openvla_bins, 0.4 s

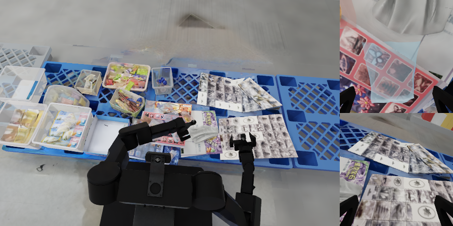R 433 135 1213, 8 -68 73, 96 -14 -24, 99. L 79 135 1338, 10 41 91, 42 81 -41, 98. Camera 1348, 2 -46 -89

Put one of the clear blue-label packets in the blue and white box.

128 128 128 128 128 128 253 127 130 149 129 127 125 254
